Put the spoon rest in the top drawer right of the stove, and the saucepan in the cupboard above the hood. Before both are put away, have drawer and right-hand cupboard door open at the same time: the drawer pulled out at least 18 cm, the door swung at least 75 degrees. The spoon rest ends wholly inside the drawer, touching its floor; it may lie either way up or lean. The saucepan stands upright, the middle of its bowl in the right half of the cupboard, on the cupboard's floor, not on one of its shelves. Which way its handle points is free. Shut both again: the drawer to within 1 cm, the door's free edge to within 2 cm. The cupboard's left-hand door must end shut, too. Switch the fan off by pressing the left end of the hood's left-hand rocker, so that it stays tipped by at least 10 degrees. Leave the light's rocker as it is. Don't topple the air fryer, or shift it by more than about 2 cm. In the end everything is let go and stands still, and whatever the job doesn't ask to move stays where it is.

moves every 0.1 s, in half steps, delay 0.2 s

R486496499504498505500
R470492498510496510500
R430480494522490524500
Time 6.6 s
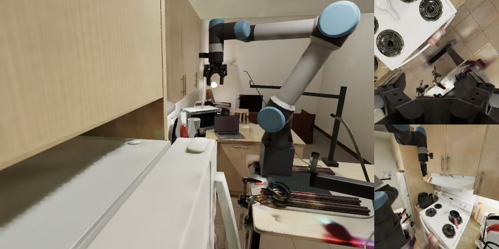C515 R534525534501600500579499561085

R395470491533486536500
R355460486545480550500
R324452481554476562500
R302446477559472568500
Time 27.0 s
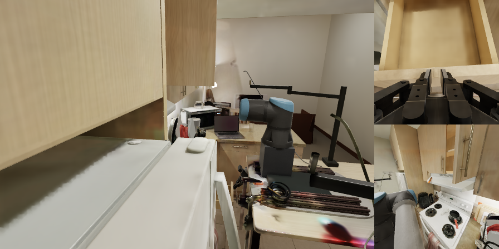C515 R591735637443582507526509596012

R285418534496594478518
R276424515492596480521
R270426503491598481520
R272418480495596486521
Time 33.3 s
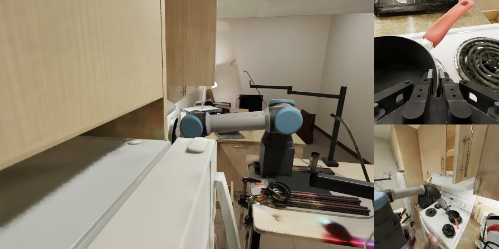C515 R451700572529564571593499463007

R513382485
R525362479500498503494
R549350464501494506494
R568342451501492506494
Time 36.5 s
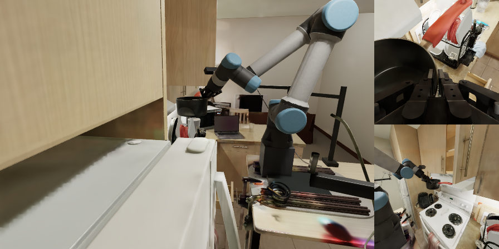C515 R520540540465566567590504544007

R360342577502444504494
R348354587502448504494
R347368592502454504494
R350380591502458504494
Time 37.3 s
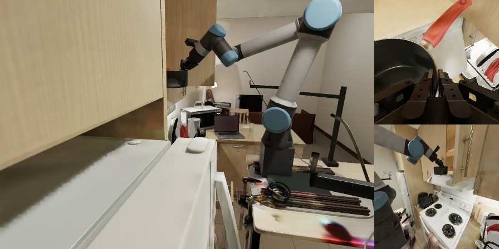C515 R486506559438565544561505579007

R457462525500488503494
R474474516500494503494
R485482507
R493486503
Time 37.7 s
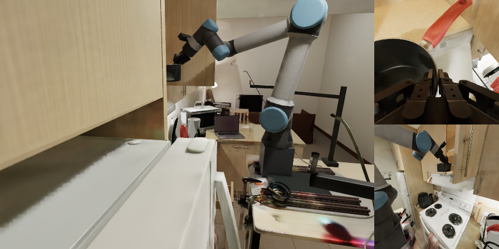C515 R479501563435565540556505583007

R496488499
R498490499
R498490499
R500494497
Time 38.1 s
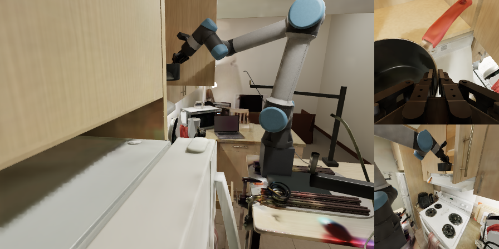C515 R477500564435565540555505583007

R500496497
hold
hold
hold
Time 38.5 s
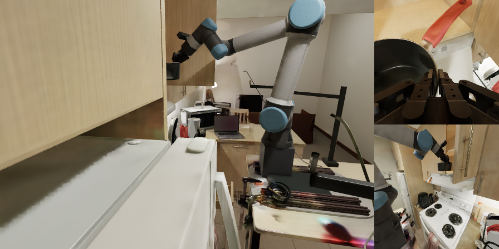C515 R477499564434564540555506583007

R492498501
R484500505
R462502515501498498494
R442506525
R413510538501496498494
R389512548500494500494
R370514554500494500494
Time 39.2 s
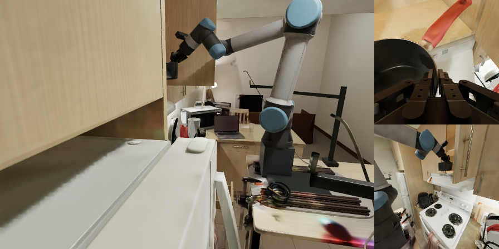C515 R474499565434564539555505583007

R357516557500494500494
R354518555
R354518552
R355520546
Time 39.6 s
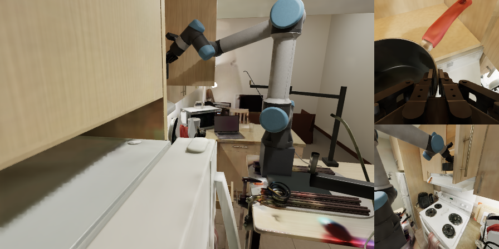C515 R459499571433564538553505584007

R357520540
R361520535
R364520534
R370520532
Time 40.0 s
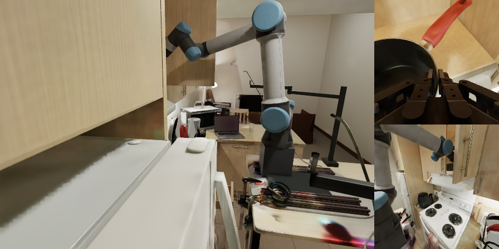C515 R440501578432563538552505585007

R374520530
R390522526
R400524522
R420528518
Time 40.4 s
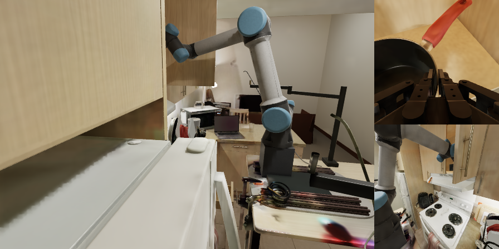C515 R427502581432563538552505585007

R435530515
R450530511
R463528507
R474524506
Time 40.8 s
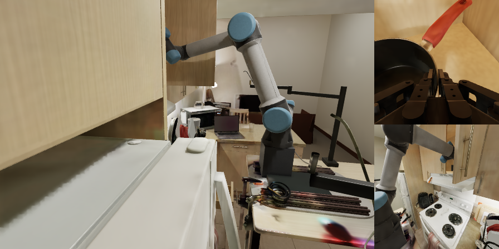C515 R416504583432563538552505585007

R480520503
R487516501
R492514501
R494512501
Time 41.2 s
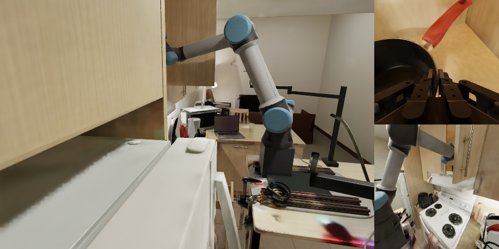C515 R413506584432563538552505585007

R497512500
R497510500
R498508499
R500504500
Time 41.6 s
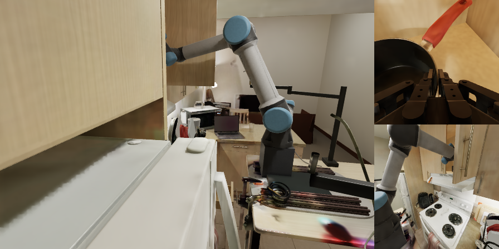C515 R412506584433564538552505585007

hold
hold
hold
R503498500500498500529
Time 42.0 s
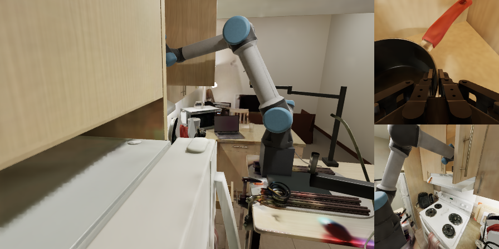C515 R412507584433564537552505585007

R503498500500498500529
R503498500500500500529
R504498498500500500529
R510492497500500500516
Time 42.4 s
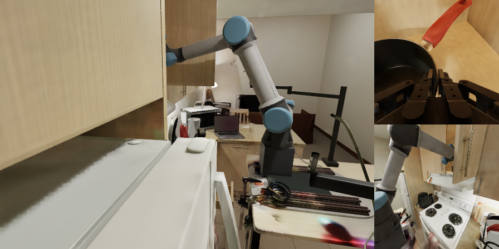C515 R412507584433564537552505585019

R516488495
R533474485
R549464476
R580458464
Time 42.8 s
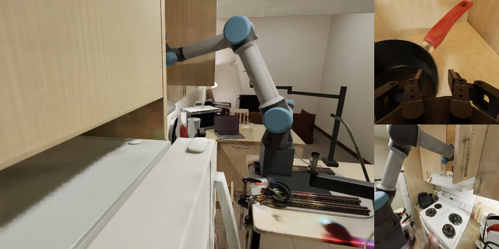C515 R413506583433564537552505585035

R607454454500498497500
R643460443501494496500
R670466436502492494500
R693474432503490492500
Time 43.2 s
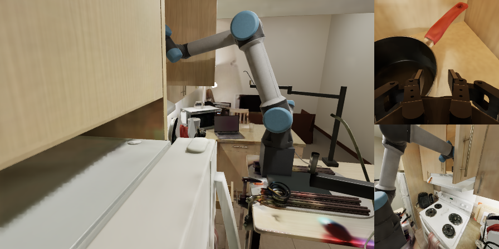C515 R421501579433564537551505586035

R705478432504490491500
R716480442503490490500
R721482448501490488500
R723484465499490487492
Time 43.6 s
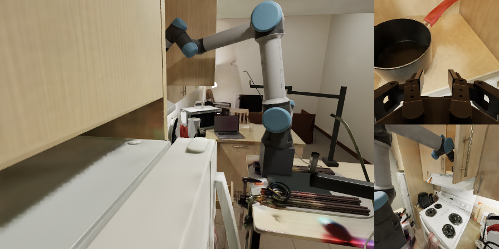C515 R443497572433565535548503588035

R727484477498490489492
R728484495497490488486
R729484508495492486486
R729484518493492485487
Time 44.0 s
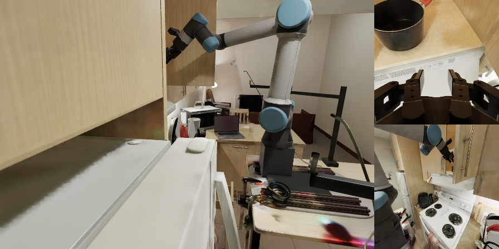C515 R469494567435568532544500590031

R730484524493492485487
R730484527492492484487
R729484528492492484487
R726486536492488484487
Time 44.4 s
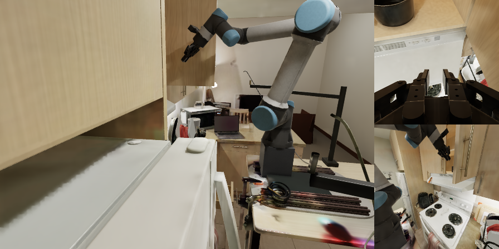C515 R501491570438573528541499591015

R722488545492484484488
R705496568495470484491
R690498589496458485493
R661506615497442488500
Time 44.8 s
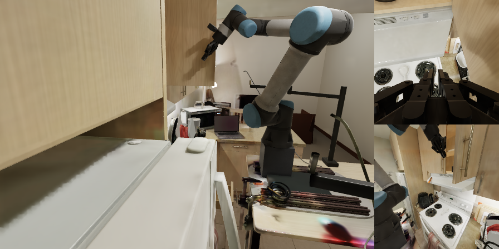C515 R528490575443579522535499594002

R640512637497428490500
R604518657496420499500
R575524673494414508499
R527528678492416524499
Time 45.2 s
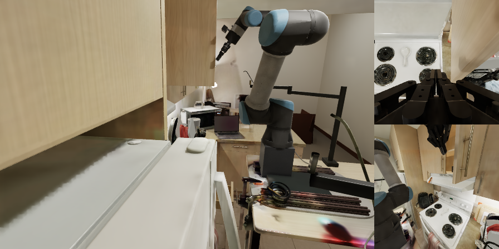C515 R547491589444583507511499599001

R487530678487420538499
R453532671485428548499
R430532661483436554499
R410528627484448550499
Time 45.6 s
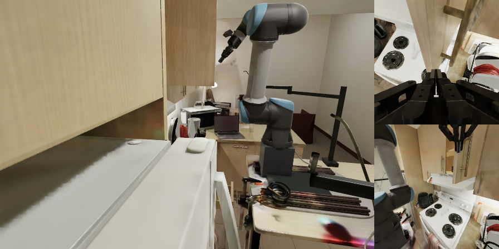C515 R549493609438577483476502597001

R398526596485456544499
R397520546490472530499
R400514509493484520499
R419510488495492511499
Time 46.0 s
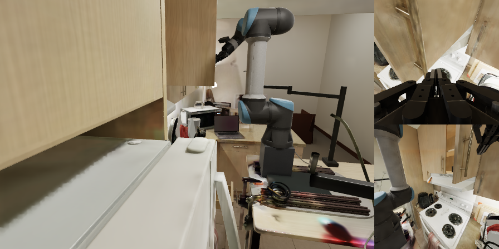C515 R540496623430563466457501590001

R436506479496496505499
R459506482
R474506488
R486504492
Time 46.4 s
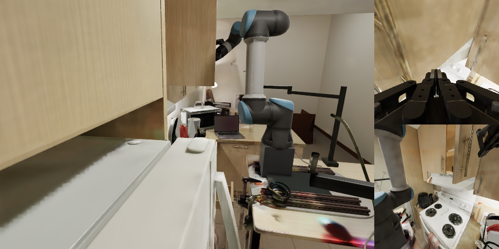C515 R530497623428558461452500588001

R491502496
R495502496
R497502498
hold
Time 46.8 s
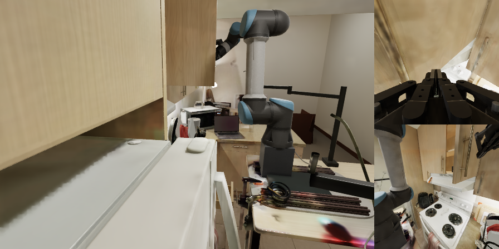C515 R528497622428557461452500588001

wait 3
R500500490500506500499
R499500477500510500499
R493500445502520501499
R488500417502530501499
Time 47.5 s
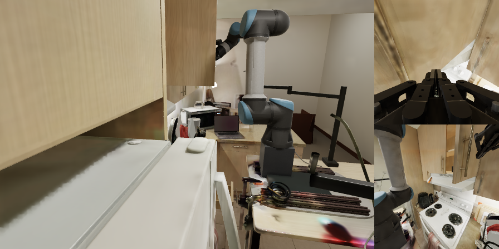C515 R528498621428557461453501588001

R479500386502542501499
R471500363500552500499
R458500346500558500499
R447500338500560500499
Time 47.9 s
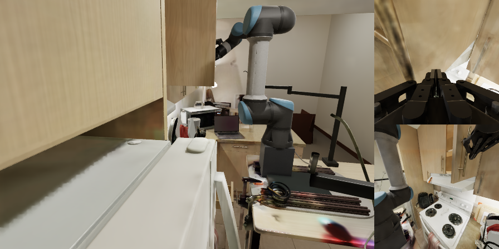C515 R526498612424558469463500593001

R434500339499562502499
R425500342500562503499
R414498346500562503499
R405498352500562503499
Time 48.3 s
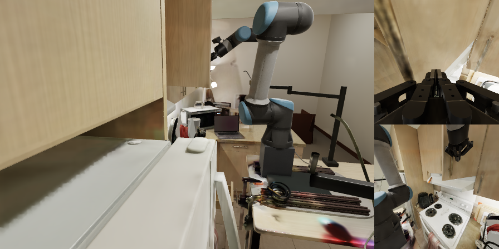C515 R520498594420558489486500599001

R394496356500562503499
R383496361500564503499
R370494369501564506499
R361490374501564506499
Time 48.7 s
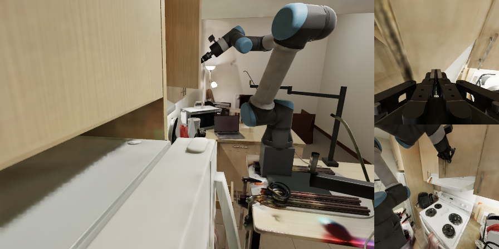C515 R508499575420560511513500599001

R350490386501562508499
R346490396501560508499
R340490411501556506499
R336492420501556506499
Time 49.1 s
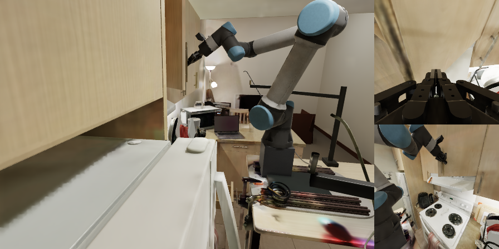C515 R493499563425559529535499594001

R333494433502552504499
R335494444502550504499
R343496458502546501499
R353498467502544501499
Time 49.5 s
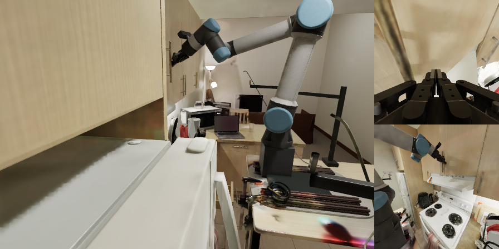C515 R474498553433558545556500583001

R373498477502536501499
R392500486502532501499
R414500492502524501499
R431500497500520500499
